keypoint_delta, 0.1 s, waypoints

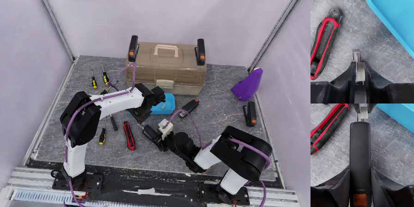R 14 805 346, -70 32 64, 67 0 74, 29. L -63 786 425, -30 91 28, 68 0 74, 11. Camera 854, 1 83 55, 100 -1 0

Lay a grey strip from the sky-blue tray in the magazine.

R499499500522503522484503479 L497501499488500492503499508
